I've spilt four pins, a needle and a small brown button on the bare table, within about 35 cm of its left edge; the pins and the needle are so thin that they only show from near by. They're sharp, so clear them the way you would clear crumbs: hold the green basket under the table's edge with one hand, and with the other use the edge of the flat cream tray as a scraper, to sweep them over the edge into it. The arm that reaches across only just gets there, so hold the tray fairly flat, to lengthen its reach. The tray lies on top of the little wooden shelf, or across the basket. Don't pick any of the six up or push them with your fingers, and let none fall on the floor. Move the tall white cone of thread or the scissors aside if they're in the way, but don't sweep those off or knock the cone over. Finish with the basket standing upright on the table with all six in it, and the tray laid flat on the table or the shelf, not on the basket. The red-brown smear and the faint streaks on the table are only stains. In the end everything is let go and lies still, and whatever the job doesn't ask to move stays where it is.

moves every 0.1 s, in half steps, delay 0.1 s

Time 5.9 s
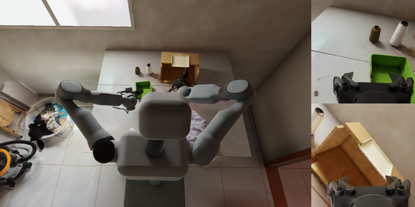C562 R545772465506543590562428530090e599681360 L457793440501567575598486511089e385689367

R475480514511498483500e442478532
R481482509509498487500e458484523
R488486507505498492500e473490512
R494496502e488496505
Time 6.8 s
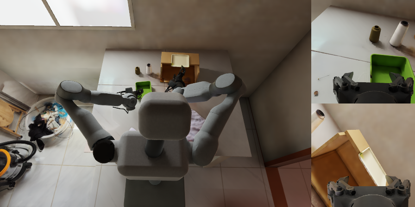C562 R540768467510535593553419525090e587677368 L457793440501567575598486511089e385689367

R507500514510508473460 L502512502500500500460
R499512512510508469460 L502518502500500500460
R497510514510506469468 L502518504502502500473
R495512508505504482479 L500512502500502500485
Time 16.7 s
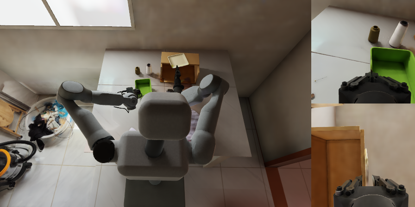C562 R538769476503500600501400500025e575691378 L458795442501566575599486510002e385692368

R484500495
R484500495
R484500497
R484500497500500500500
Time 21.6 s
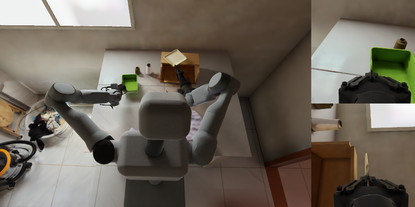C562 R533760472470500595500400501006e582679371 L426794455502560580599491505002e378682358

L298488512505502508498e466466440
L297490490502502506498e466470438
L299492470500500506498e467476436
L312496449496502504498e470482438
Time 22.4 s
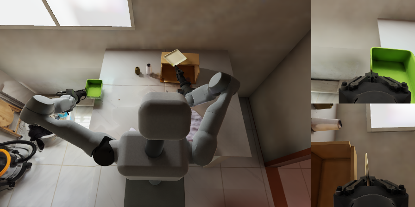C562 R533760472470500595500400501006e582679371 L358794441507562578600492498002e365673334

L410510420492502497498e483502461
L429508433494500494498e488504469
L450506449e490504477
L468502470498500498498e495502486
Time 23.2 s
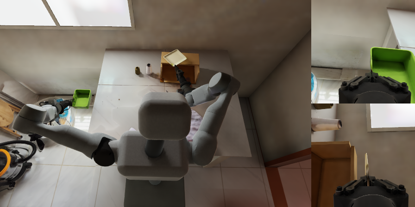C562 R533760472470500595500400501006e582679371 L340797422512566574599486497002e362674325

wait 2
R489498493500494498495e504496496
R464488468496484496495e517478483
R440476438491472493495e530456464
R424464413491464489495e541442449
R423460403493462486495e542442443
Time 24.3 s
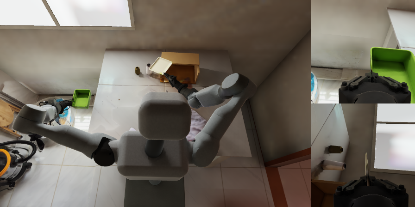C562 R511753448439512578487401505006e592666359 L340796422512566574599486497002e362674325

hold
hold
hold
R491508493498498500495e500506502
R462530475494490500495e505520510
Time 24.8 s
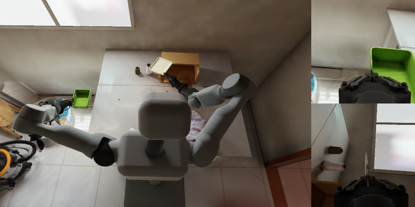C562 R511753448438512578487401505006e592666359 L340796422512566574599486497002e362674325

R424558445486480501495e511544519
R392582417480472501495e520568525
R372588391478466504495e524590526
R365586371478464506495e528608524
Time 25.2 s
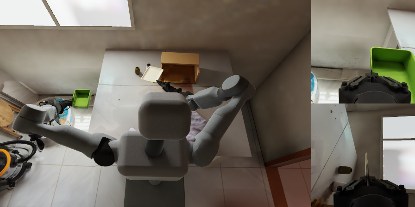C562 R494764435427519565485402512006e595675361 L340796422512566574599486497002e362674325

R368576359480462505495e531622516
R378562358484464505495e534630506
R397548369490468503495e533632492
R418538385496472502495e535632480
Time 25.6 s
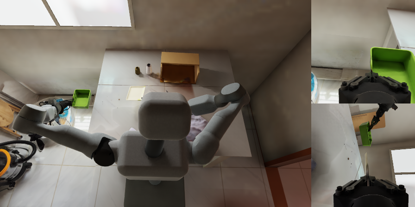C562 R468779408412525541480403517006e601698363 L340796422512566574599486497002e362674325

R441530408502480500495e534626466
R463530432506488496495e533616456
R481528455508494493495e531602450
R498530476509498491495e526586446
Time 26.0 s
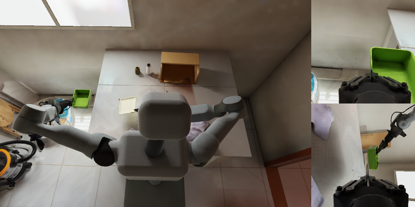C562 R457785390408527528474404510006e607720357 L340796422512566574599486497002e362674325

R509530491509502491495e524570446
R516528499507504491495e519556453
R516524501505504492495e513540463
R510514501502504496495e508524477
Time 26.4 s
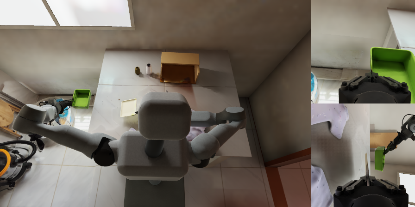C562 R459791389410532531467406502006e611733349 L340796422512566574599486497002e362674325

R504504500e503510490
hold
hold
hold
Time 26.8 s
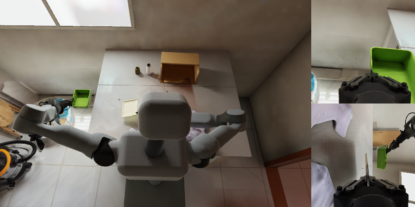C562 R460792389411533532466406502006e612735346 L340796422512566574599486497002e361675325

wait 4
L500512500
L500524500
L500534498
L500528500
L500526500
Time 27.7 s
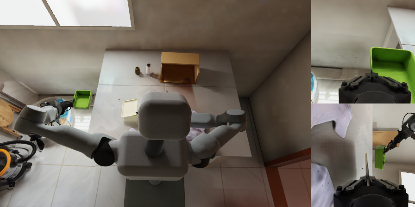C562 R460792389411533532466406502006e612735346 L340801422512566574599486496002e360678325

L500526500
L500530498
L498530500
L498530500
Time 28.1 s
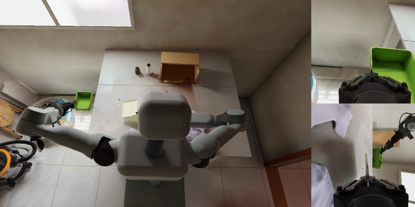C562 R460792389411533532466406502006e612735346 L340806422512566574599486496002e359682326

L498532500
L498532500
L498532498
L498530498
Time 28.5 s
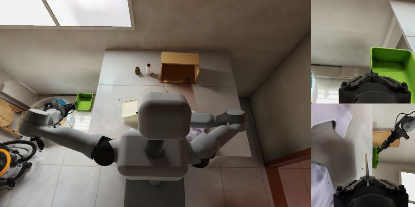C562 R460792389411533532466406502006e612735346 L340812423512566574599486496002e358688326

L500530500
L498530500
L498530498
L498532498
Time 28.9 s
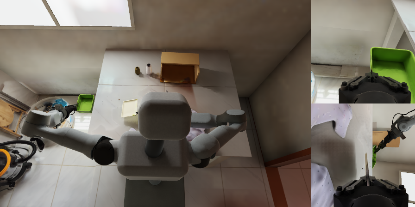C562 R460792389411533532466406503006e612735346 L340817423512566574599486496002e357693327

L498530498
L502528498
L508528497
L510528499
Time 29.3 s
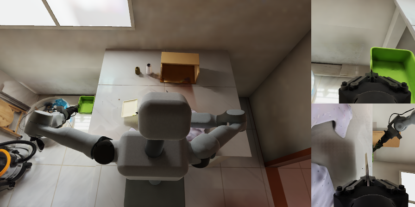C562 R460792389411533532466406503006e612735346 L341823422512566574599486496002e357697329

L510526499
L508522499
L506516498
L508510499
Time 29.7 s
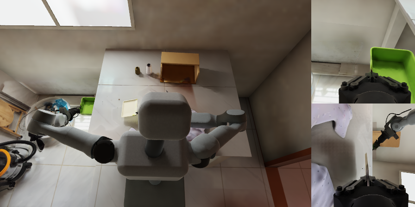C562 R460792389411533532466406503006e612735346 L343828422512566574599486496002e358699332

L512506499
L518506499
L518506499
L516506499
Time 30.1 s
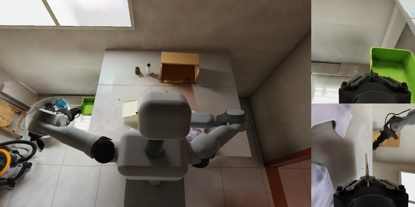C562 R460792389411533532466406503006e612735346 L345829423511566574599487497002e358700332

L514506497
L514506495
L514506495
L514504497
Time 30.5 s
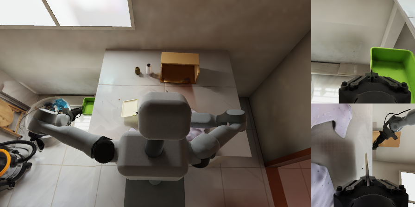C562 R460792389411533532466406503006e612735346 L347829422511566574599487497002e358700333

L514504499
L512504499
L512504497
L512504497
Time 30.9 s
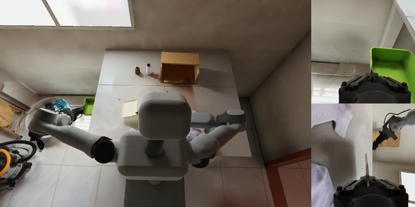C562 R460792389411533532466406503006e612735346 L349830422511566574599487497002e358699333

L512504497
L512502499
L514502497
L512502497
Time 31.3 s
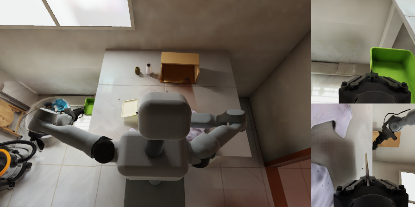C562 R460792389411533532466406503006e612735346 L350830422511566574599487497002e359699333

L508502497
L504502498
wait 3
R496512498
R492524499
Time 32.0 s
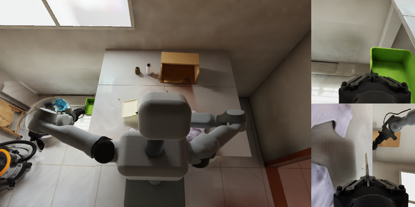C562 R460792389411533532466406502006e612736346 L351830422512566574599486497002e359699333

R490532499
R492530497
R488526497
R484524497
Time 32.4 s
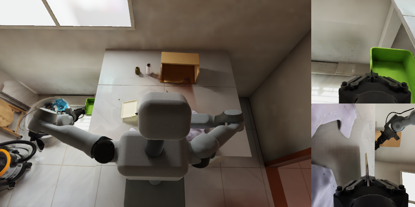C562 R458797389411532533466406502006e610738347 L352830422512566574599486497002e359699333

R478522498
R476522498
R472516498
R470510498
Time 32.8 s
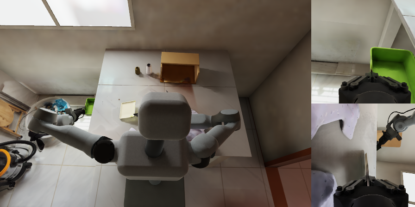C562 R454800390411532533467406502006e606741350 L352830422512566574599486497002e359699333

R468508500
R468508500
R470508500
R470508500
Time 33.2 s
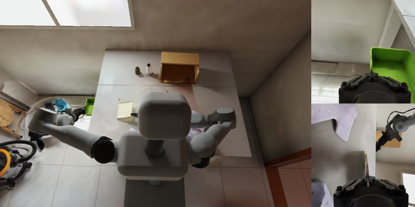C562 R448800390411532533467406502006e602744353 L352830422512566574599486497002e359699333

R470508502
R468508502
R468506502500498498495
R468506502
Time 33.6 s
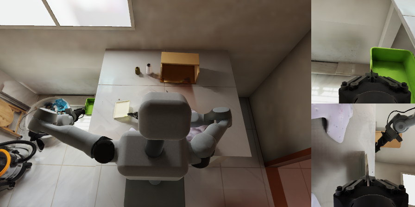C562 R442801391411532532467406502006e597746356 L352830422512566574599486497002e359699333

R470506502
R470506504
R468506504
R470506504
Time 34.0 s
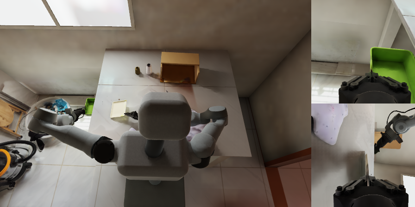C562 R437801391411532532467406502006e592748358 L352830422512566574599486497002e359699333

R470506502
R468506502
R468504502
R468504504500498498495
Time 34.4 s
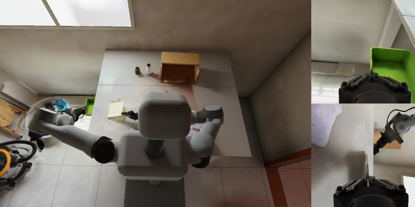C562 R431801392411532532467406502006e587750361 L352830422512566574599486497002e359699333

R468504504
R468506504
R470504504
R470504506
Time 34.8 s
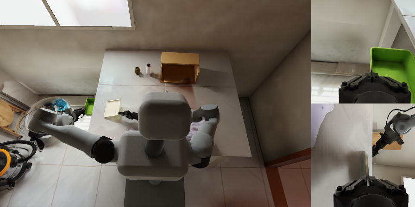C562 R425801393411532531466406502006e582751363 L352830422512566574599486497002e359699333

R468504506
R468504504
R468504504
R468506504500498500495
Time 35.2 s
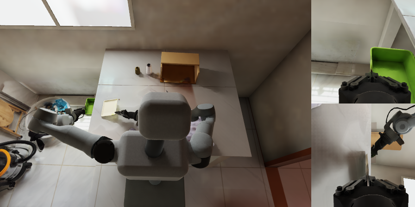C562 R419801394411533531466406501006e576752365 L352830422512566574599486497002e359699333

R468506504
R470504502
R468504502
R468504502
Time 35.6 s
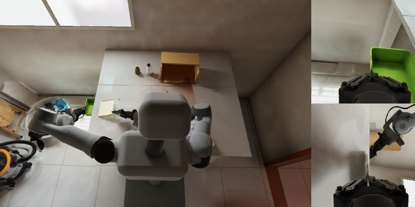C562 R413801396411532531467406501006e571753366 L352830422512566574599486497002e359699333

R468504502
R468504502
R468504504
R468504504
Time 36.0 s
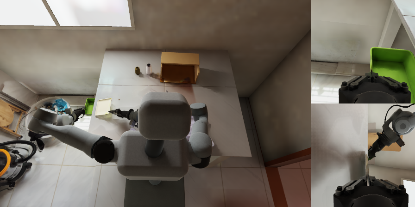C562 R407801396410532531467406501006e565754368 L352830422512566574599486497002e359699333

R470504504
R480504501
R482504499
R480504501e483514493
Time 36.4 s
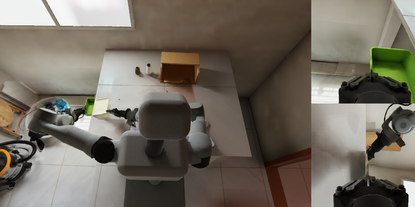C562 R403801397411532531467406501006e561755368 L352830422512566574599486497002e359699333

R482504501e485516493
R492506499
R498506498
R502498498
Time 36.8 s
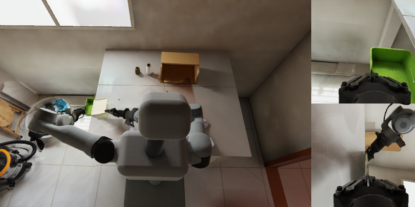C562 R400801398411532531467406501006e559757367 L352830422512566574599486497002e359699333

R502492498
R504488500
R504486504
R504488504
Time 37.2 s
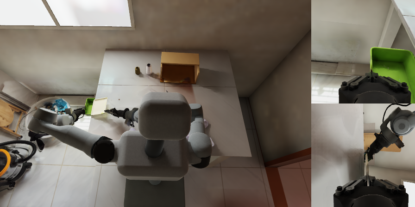C562 R401799397410532530466406501006e559756368 L352830422512566574599486497002e359699333

R504490504
R504490504
R506490504
R506490502e508504495
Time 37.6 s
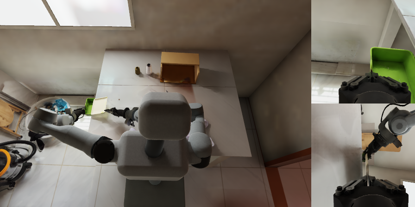C562 R401797397410532530466406501006e560756368 L352830422512566574599486497002e359699333

R506492504e508506493
R504494500
R504494500
R504492500
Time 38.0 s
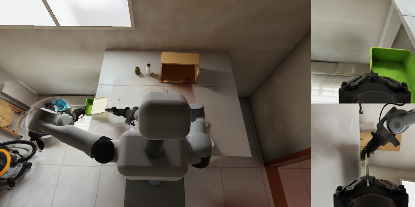C562 R402796397411532531466406501006e561756367 L352830422512566574599486497002e359699333

R506492502
R506492502
R506492502
R504494504
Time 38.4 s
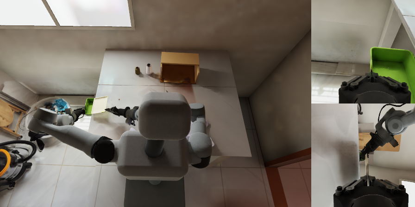C562 R403794397410532531466406501006e562756368 L352830422512566574599486497002e359699333

R502496504
hold
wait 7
R523490512498498500495e524498494
R573470535498496500495e573498479
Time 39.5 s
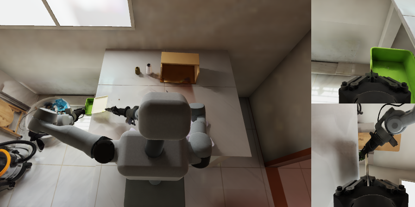C562 R404793397410533530466406501006e565755367 L352830422512566574599486497002e359699333

R620454560e612496462
R614462556502502500495e600494461
R562482530e552498476
R518500505
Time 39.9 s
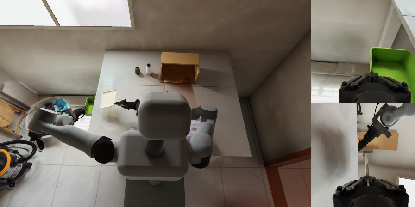C562 R421785406410532529466406500006e579754362 L352830422512566574599486497002e359699333

R500504494
R500504496
R500502496
R500502496
R521512509500496498495e516488501
R577534541504492496495e554456498
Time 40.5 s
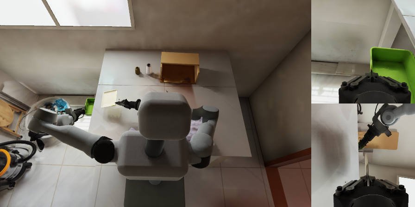C562 R422785405410533528466406500006e582753361 L352830422512566574599486497002e359699333

R656550585506494496495e596418491
R718550613502500494495e619396476
R728528608498504496495e610400464
R670504580498506498495e574430469
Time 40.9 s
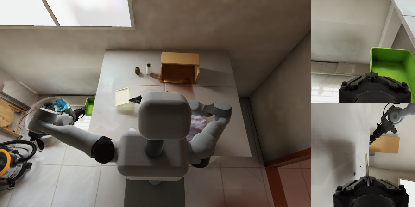C562 R451792417408532521467406498006e597741359 L352830422512566574599486497002e359699333

R583500542500506498495e533468484
R521498513
hold
hold
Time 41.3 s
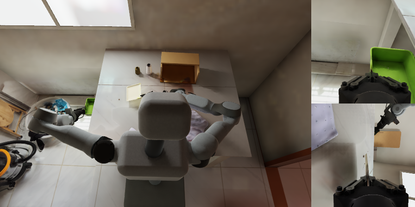C562 R467792425409533524466406499006e605733356 L352830422512566574599486497002e359699334

hold
R496510500 L500500506
R494522498 L501500512
R492534497 L499498518
R492532497 L497498516
R486526497 L497498510
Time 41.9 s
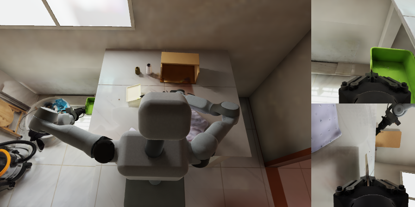C562 R466796425409533524466406499006e603735356 L352830424512566574599486497002e359699335

R482524497 L498500504
R478524496 L498498502
R478524496
R472516494
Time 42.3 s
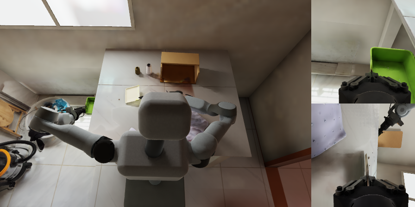C562 R463800425409533524466406499006e601737358 L352830424512566574599486497002e359699335

R469510492
R469508490
R469508490
R467506490
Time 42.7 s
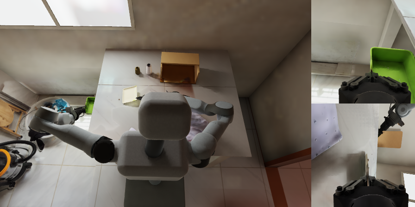C562 R457801424409532524466406499006e598739360 L352830425512566574599486497002e359699335

R467506488
R473506490
R473506490
R471506490
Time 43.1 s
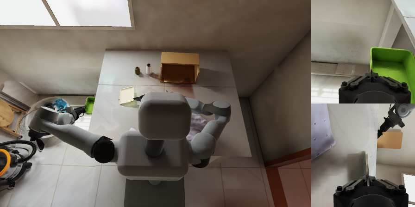C562 R452801423409533524466406499006e594740361 L352830425512566574599486497002e359699335

R467506488
R467506488
R467504488
R467504490
